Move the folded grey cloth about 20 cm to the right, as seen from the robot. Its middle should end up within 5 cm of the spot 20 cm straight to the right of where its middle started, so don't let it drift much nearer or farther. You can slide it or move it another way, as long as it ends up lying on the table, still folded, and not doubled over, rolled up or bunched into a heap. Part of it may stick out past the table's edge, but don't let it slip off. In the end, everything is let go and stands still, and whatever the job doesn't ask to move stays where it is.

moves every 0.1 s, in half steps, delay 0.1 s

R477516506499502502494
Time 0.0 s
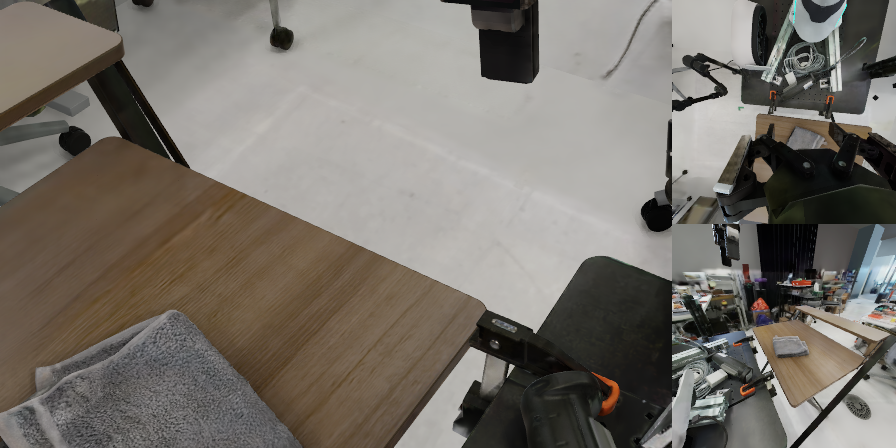C541 R522553338515599498456505410089e608457272

R455534512501504503494
R432550516500504504489
R418562518500506504494
R412566516500508504495
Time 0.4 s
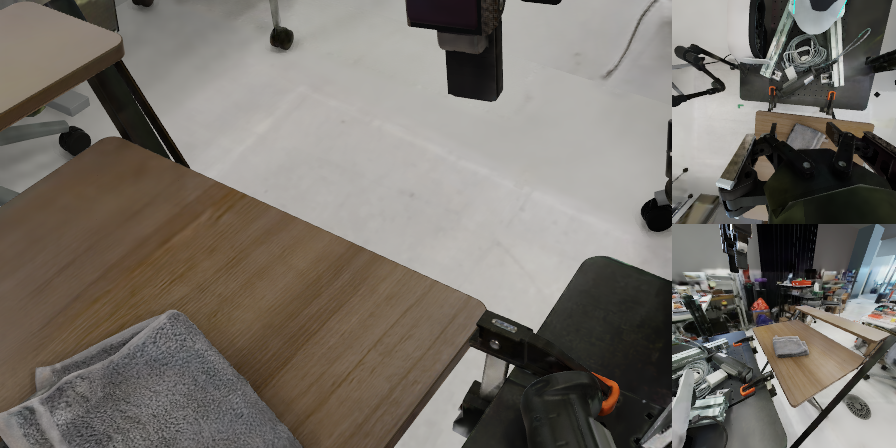C541 R518557340514599499455505411079e604456275

R425548512498506504500
R425548512498506504494
R422548515499508506494
R415554516499508506500
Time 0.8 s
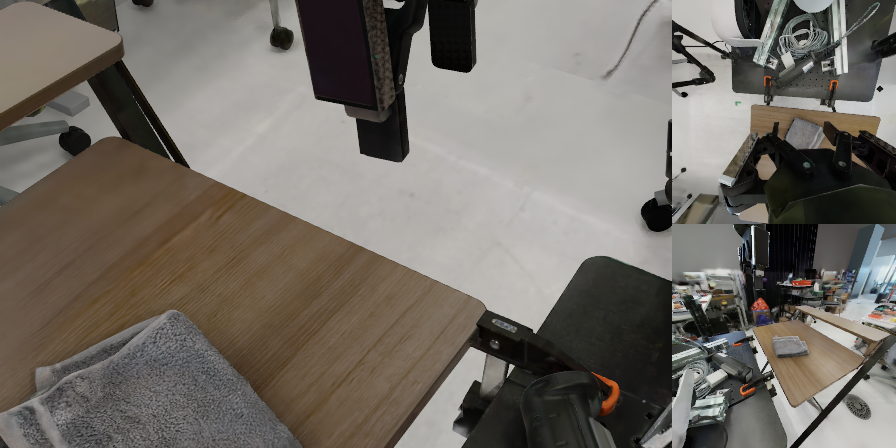C541 R509566342512599499454505412073e594453282

R428544512500508504500
R428550512498508504495
R424556514499508506495
R419564516499508506500
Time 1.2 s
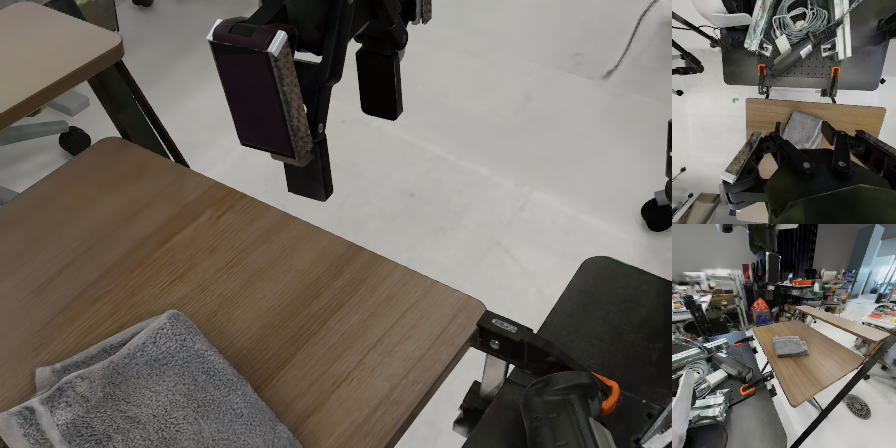C541 R500574344510599500451505413067e584452288

R431552511497506505500
R431558511497508505494
R428562512499508506494
R424568514499508506495
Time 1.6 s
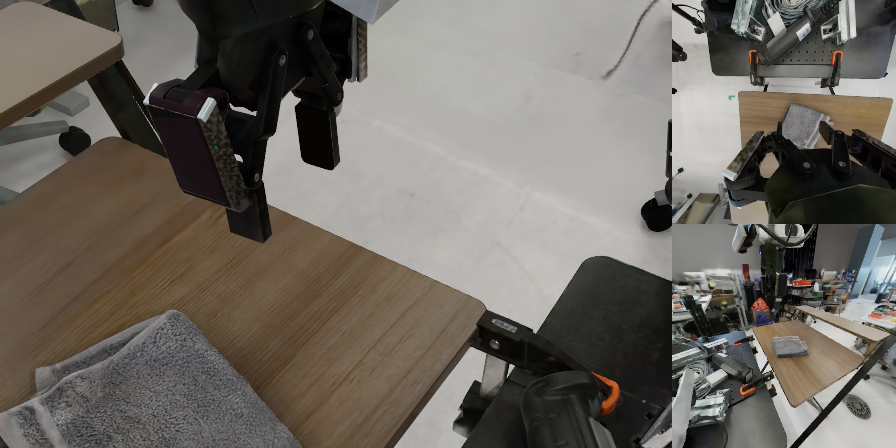C541 R492583346508600499450504414061e574453295

R436556509499508506500
R438562510500508504494
R437568512499508506494
R434576513501508507495
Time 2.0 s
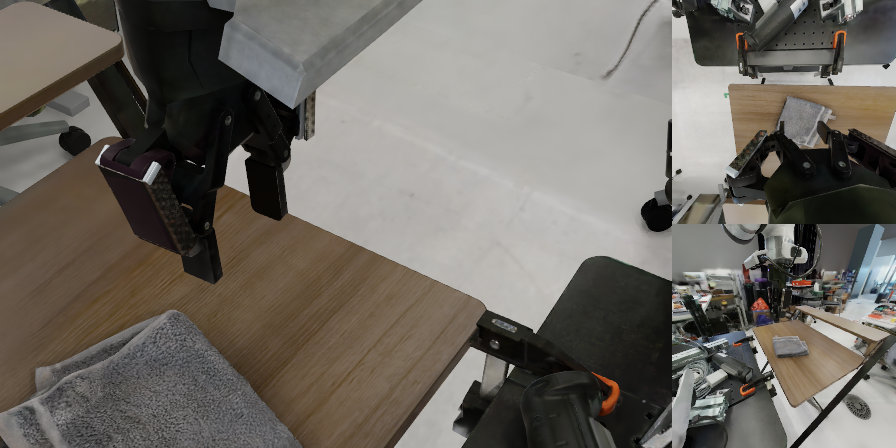C541 R485592347506600499447503415055e565456301

R444562511500506504500
R447568510500506504500
R446572512502506505500
R443582513502506505500
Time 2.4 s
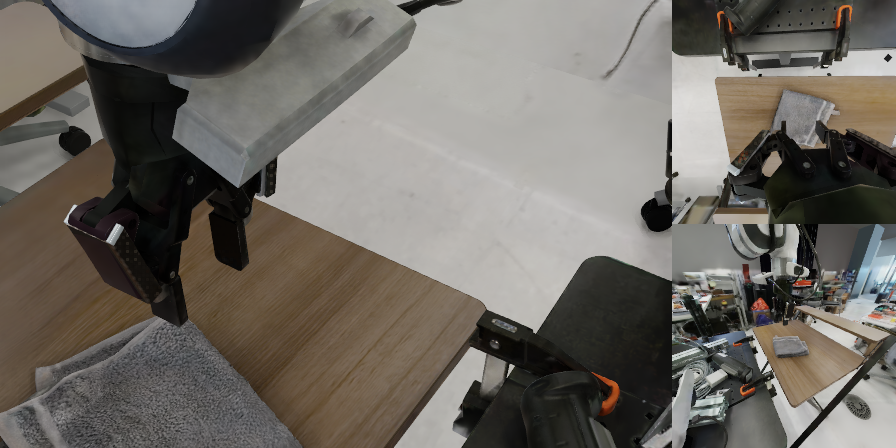C541 R479602349504600499445501416053e556460306

R453568511502506505500
R455574512503504504500
R458574514
R461572513504504502500
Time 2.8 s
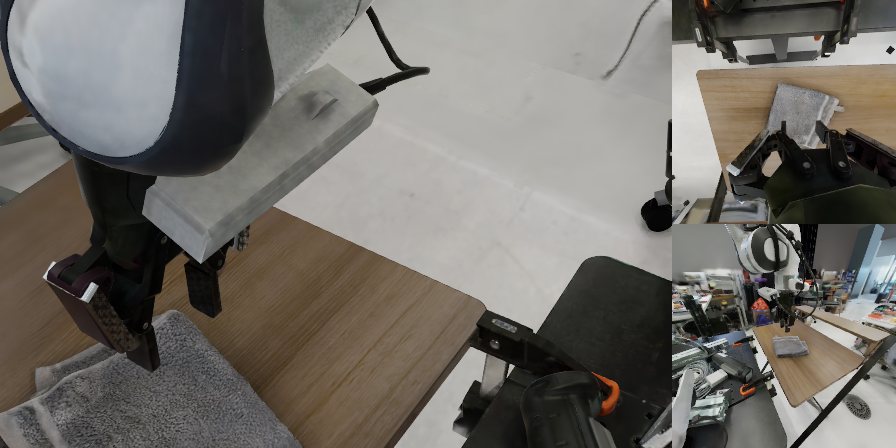C541 R474613349501600499443500418053e547466312

R465566515
R472550514
R475540516
R479532514
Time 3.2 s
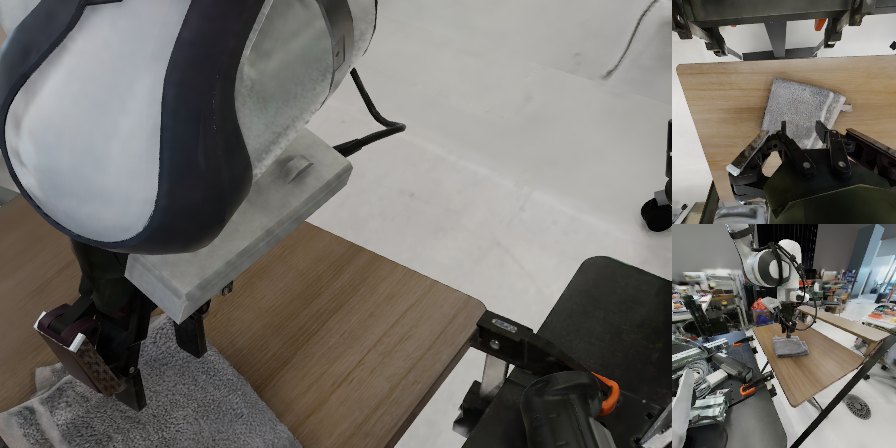C541 R471622349501600498442499418053e541471315

R482528513
R484524512
R484522512
R484522512
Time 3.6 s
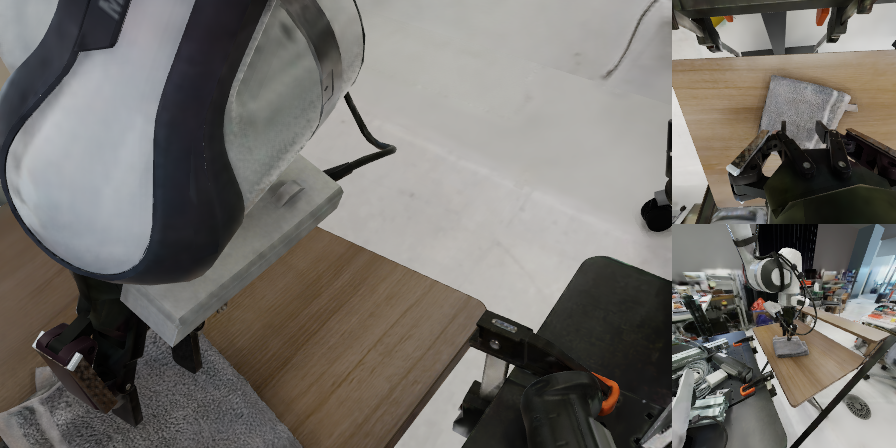C541 R470627350501600498442499418053e538474317

R485520510
R485520510
R487514511
R488508510
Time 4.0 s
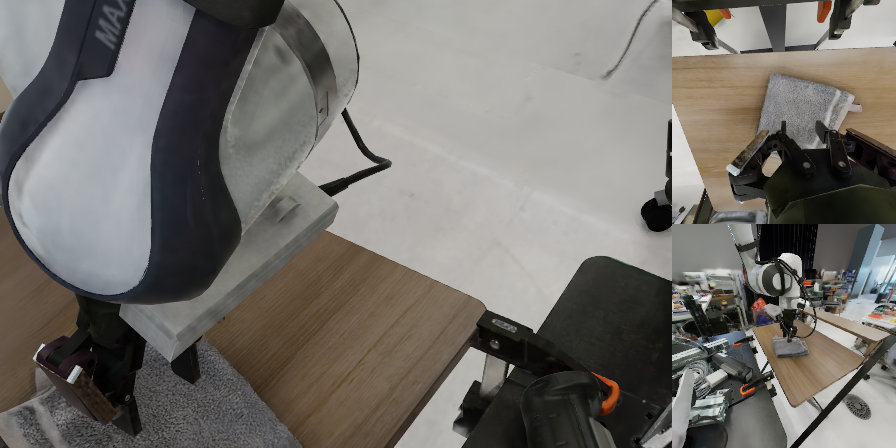C541 R469630350501600498442499418053e536476318

R488504510
R490500510
R491500509
R491500509
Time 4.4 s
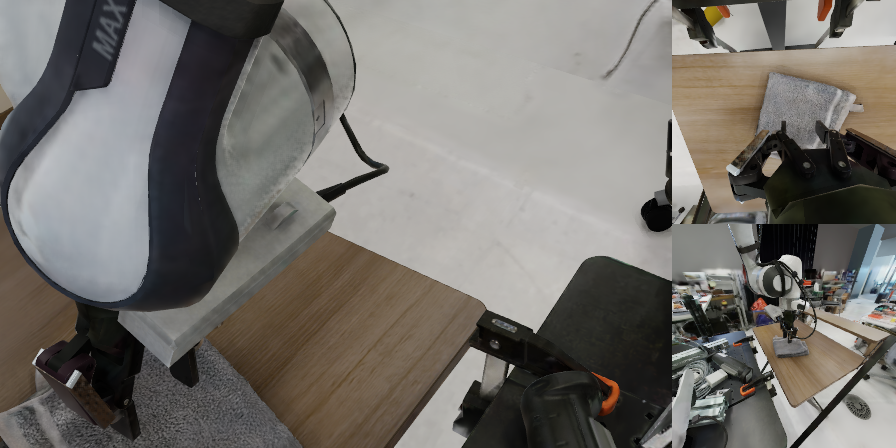C541 R469630350501600499442499418053e535477318

R492500507
R494500503
R496500503
hold
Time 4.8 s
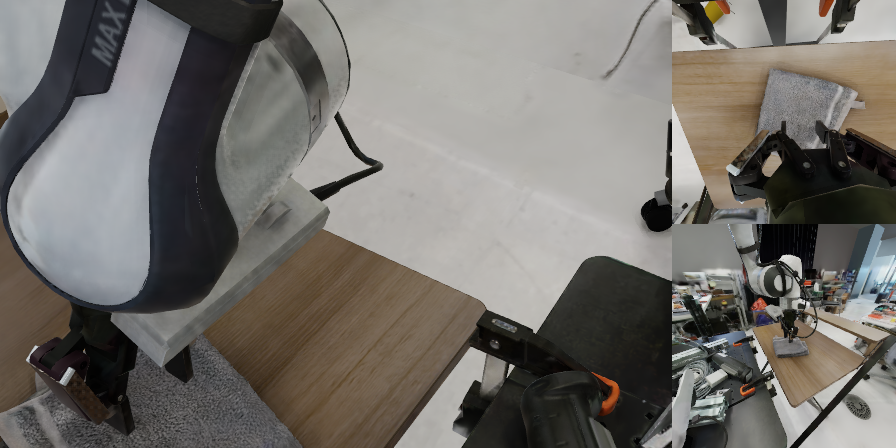C541 R468630351501600500442501418053e535477318

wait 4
R496502500
R491506500
R489508499
R486512497
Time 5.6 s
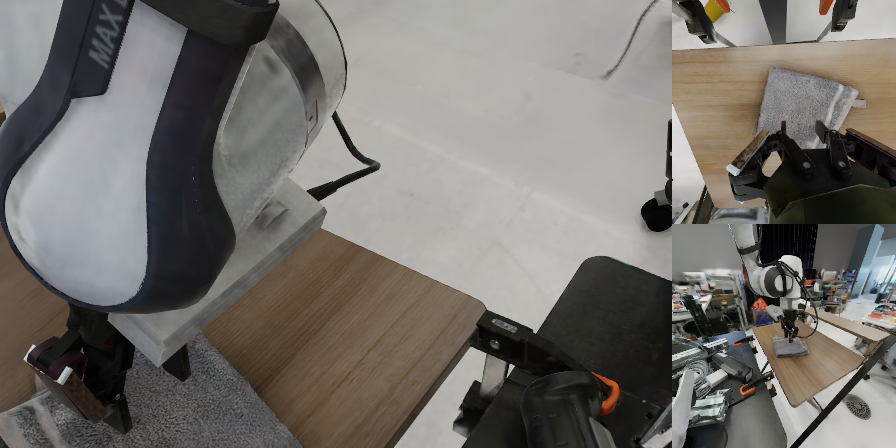C541 R467630352501600500442501419053e534478318

R485514499
R485514499
R488516501
R491516500
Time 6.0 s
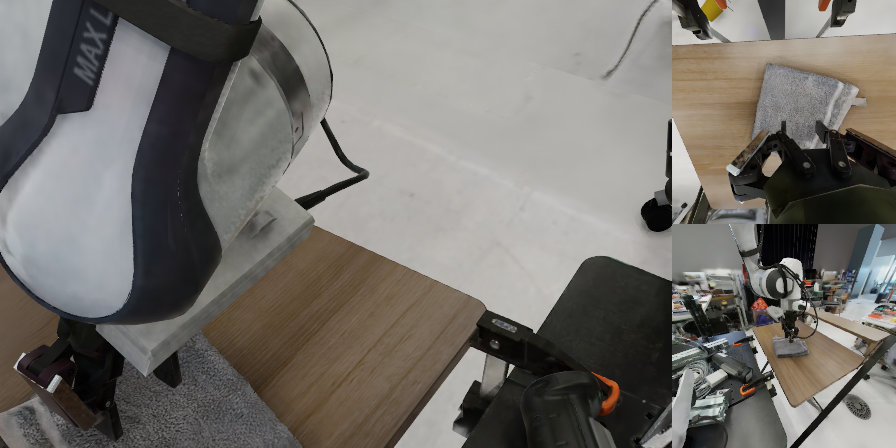C541 R466632351501600500442501418053e533479318

R491516500
R494518499
R496518500
R497518501
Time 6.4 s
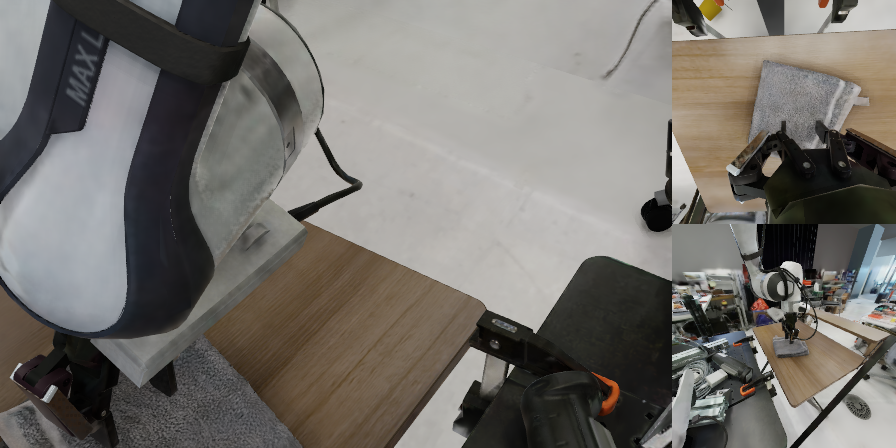C541 R465634351501600500442501418053e531481319

R497518501
R497518501
R497516501
R497518501
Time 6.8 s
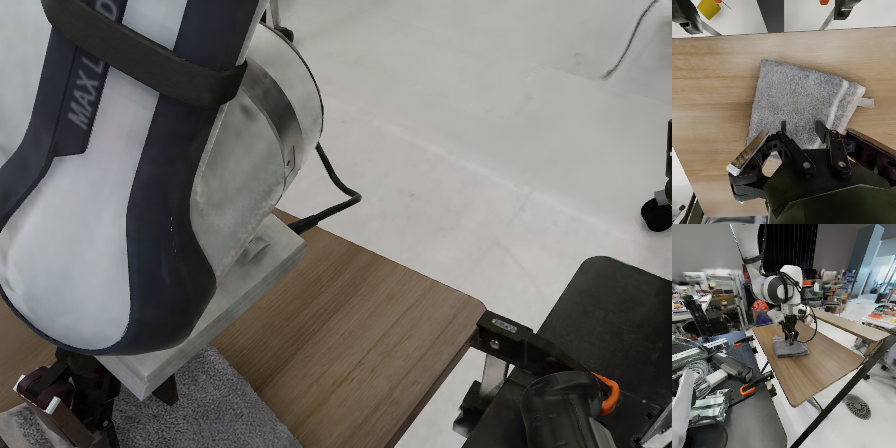C541 R465637351501600500442501418053e530483320

R497518501
R497518501
R497518501
R497520501
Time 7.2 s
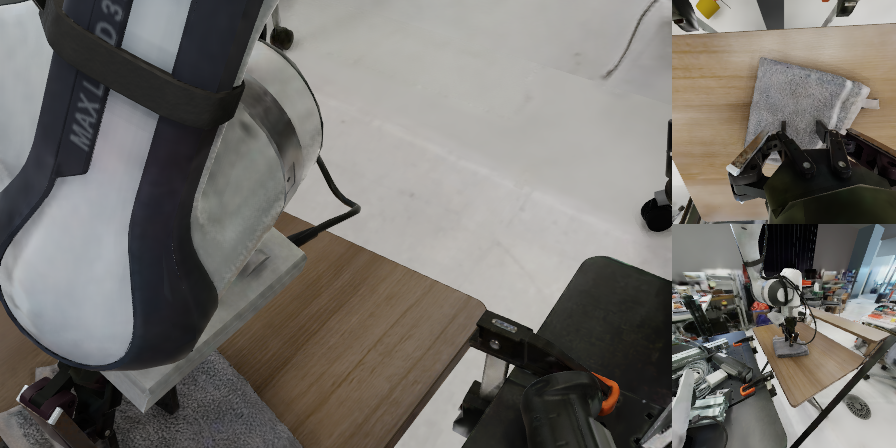C541 R465639351501600500442500418053e529484320

R500500500
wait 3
R514502516
R527504535
R542504557
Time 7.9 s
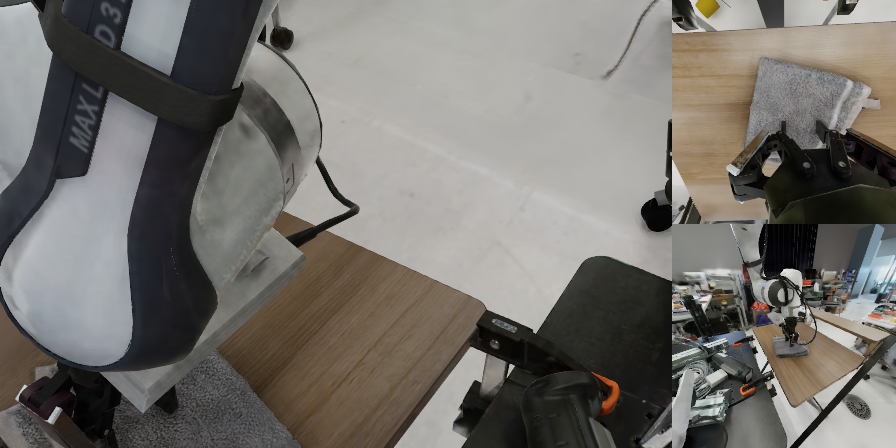C541 R465639352501600500442501419053e529484321

R555504575
R564502584
R556502566
R555502563497494501500
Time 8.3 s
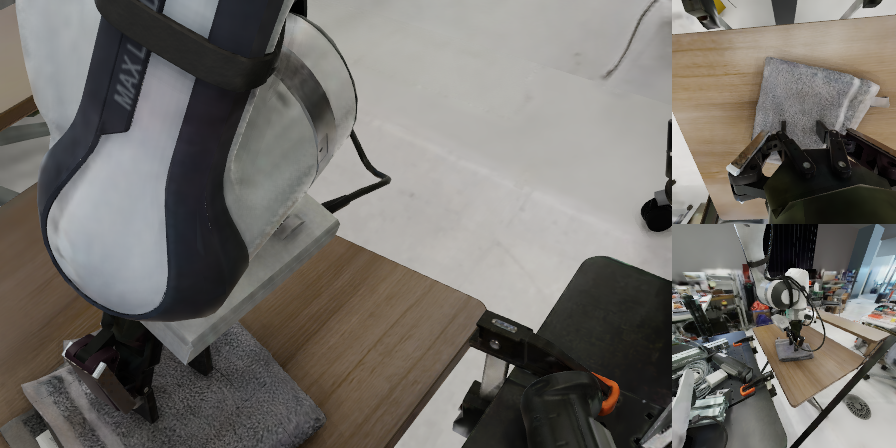C541 R471640362501600501440502420053e531485324

R556502561497494501500
R560502566497494501500
R551500552497494501500
R553500558497494501500
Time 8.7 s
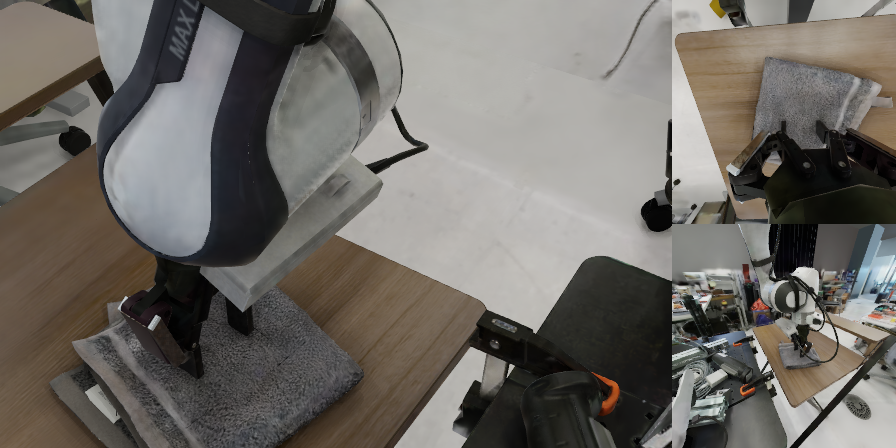C541 R478640372501600502440502420053e535485329

R555500559497494501500
R556500561497494501500
R550502556496494500500
R543502548496494500500
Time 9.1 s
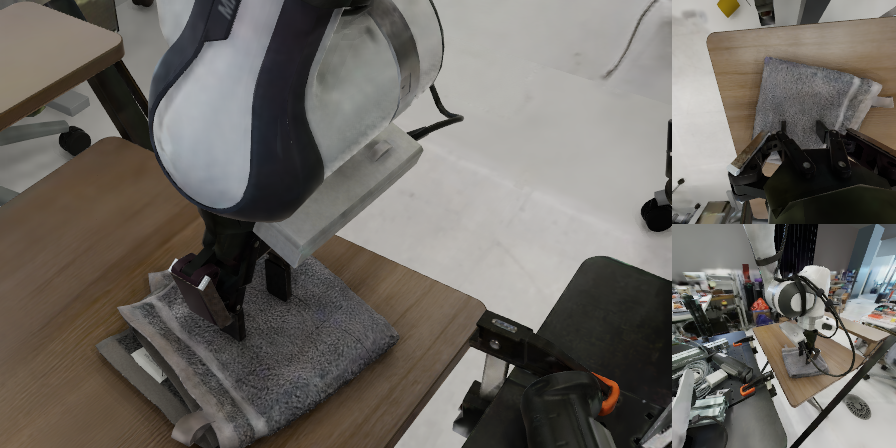C541 R485639382501600502440502420053e539485333

R534502538496494500500
R526504528496494500500
R520504522496494500500
R518504517496494500500
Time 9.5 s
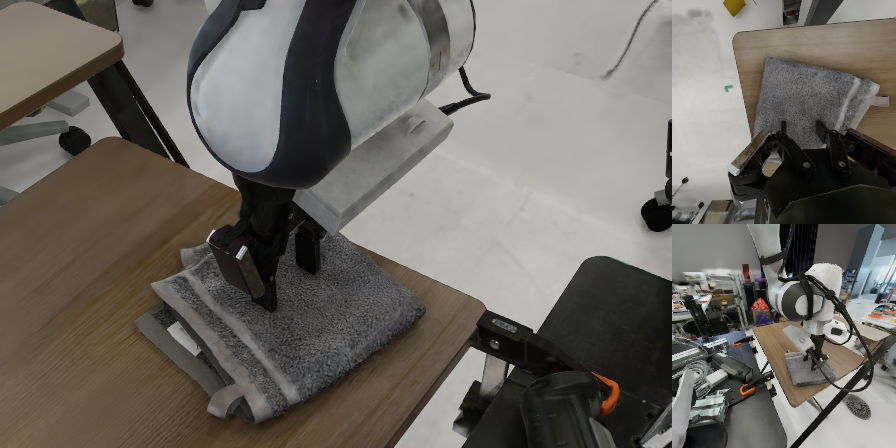C541 R490639388500600502440502420053e542485336

R515504515496494500500
R516504513494496499500
R515504515494496499500
R516504513494496499500
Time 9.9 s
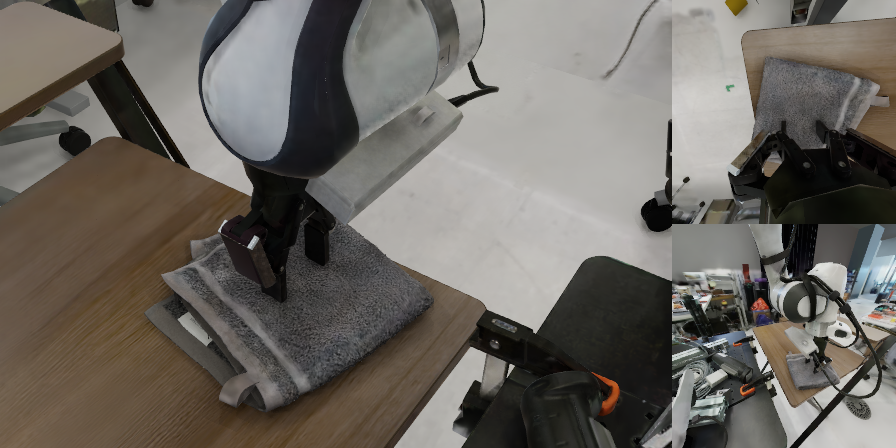C541 R492639391500600503440502420053e543485337

R513504509494494499500
R512504504494494499500
R507504499494494499500
R506504497494494499500
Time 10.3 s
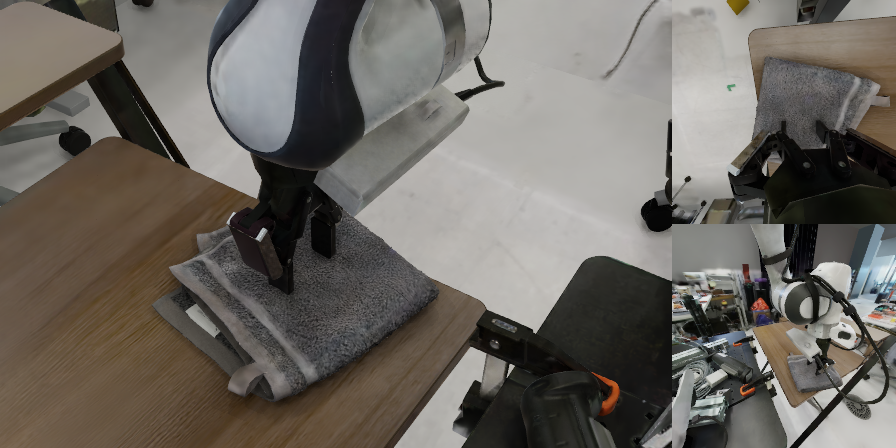C541 R493639393500600503440502420053e543486338

R505504496494494499500
R506504494494496499500
R506504494494496499500
R505504496
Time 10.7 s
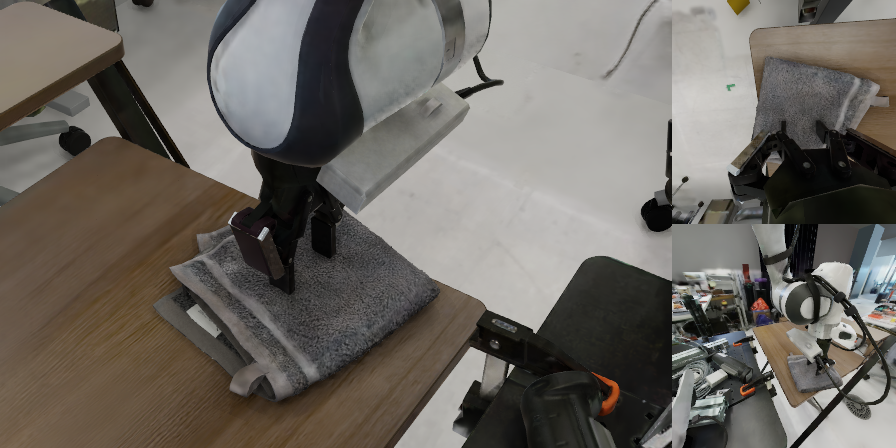C541 R493639393500600502442502419053e544486339

R505502496
R502502496
hold
hold
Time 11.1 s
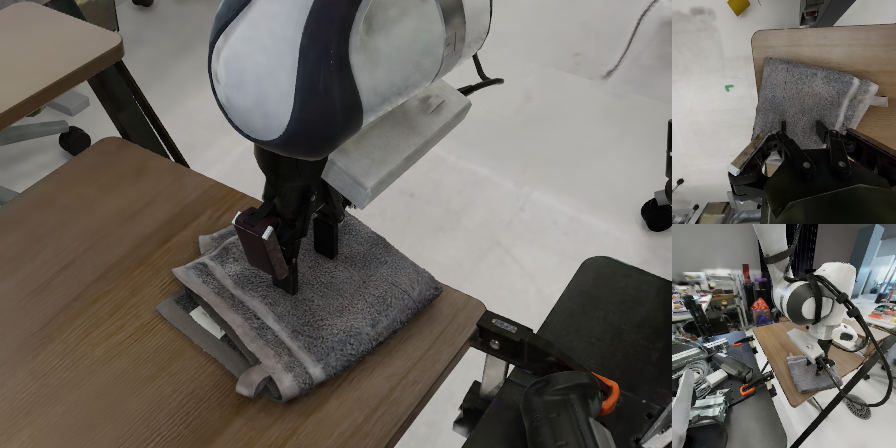C541 R494640393500600500443500418053e545485339

hold
R499472497
R499442497
R499394497500502500536
R499350497502502501536
R501316498501502503533
R505350491501502503524
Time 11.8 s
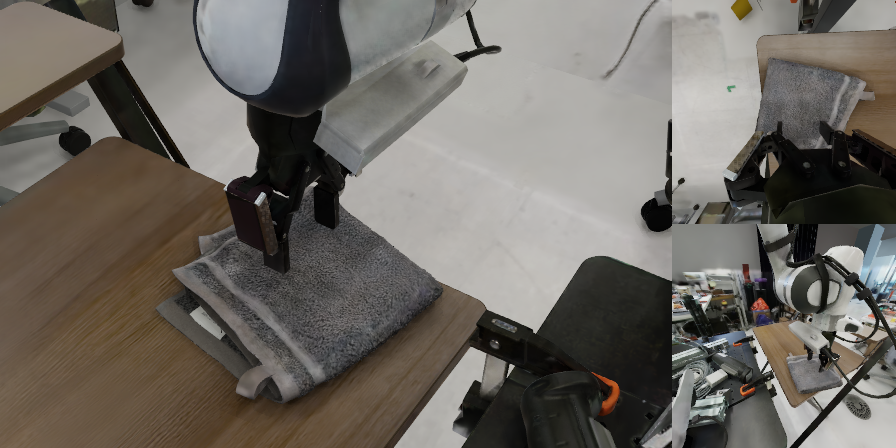C541 R493630394502600500443501418069e547481336

R510350485501502503515
R514400482501502503505
R512434482
R511462483
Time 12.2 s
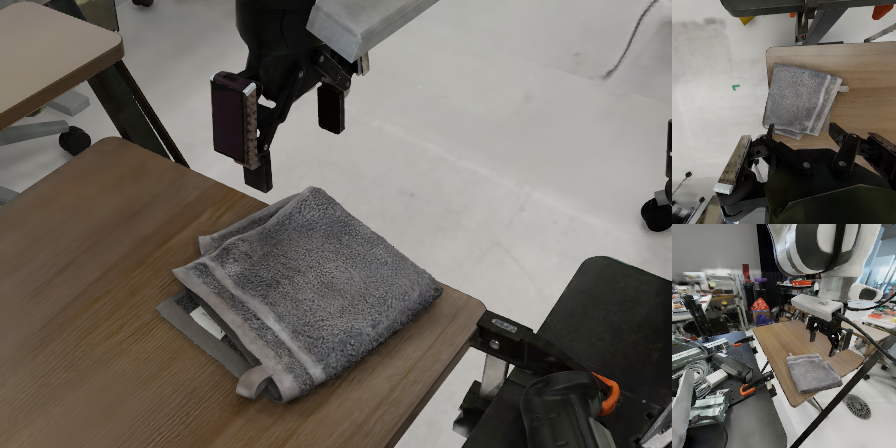C541 R493612395502600500443501418089e553472329

R508478484
R507482488
R505480491
R504480493
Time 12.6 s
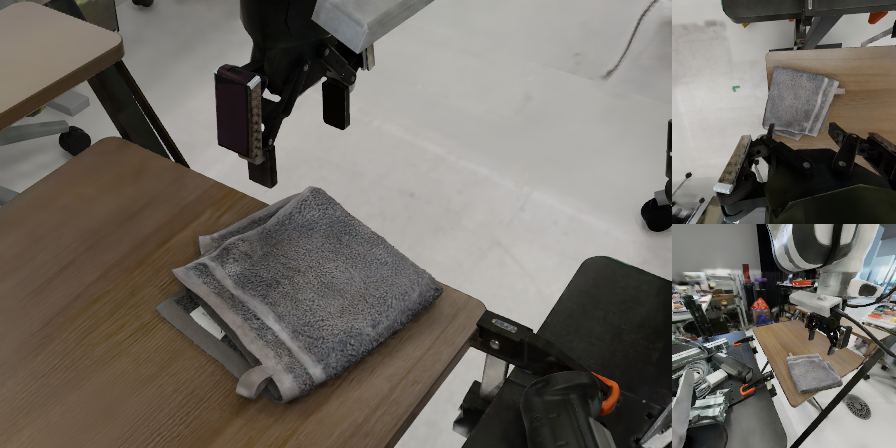C541 R494611393502600499442500418088e554470327

R502482496
R501488498
R498496499
hold
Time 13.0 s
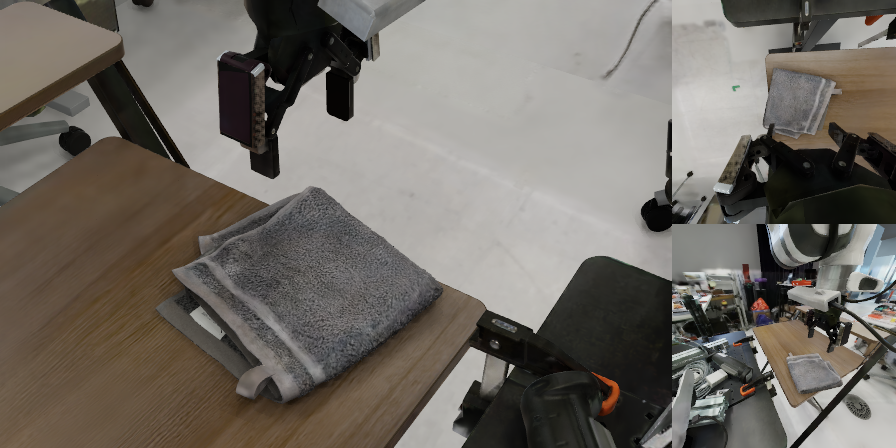C541 R494608392501600500442500419088e556468326

R496506503
R496506503
R495504504
R495504504
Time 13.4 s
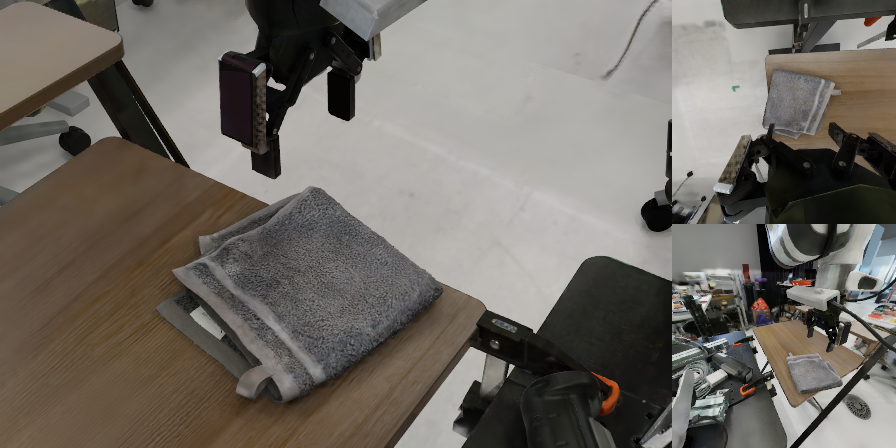C541 R494608392501600500442500419088e556468325

R495504504
R498506504
R498506504
R499506502
R499506502
R499504502
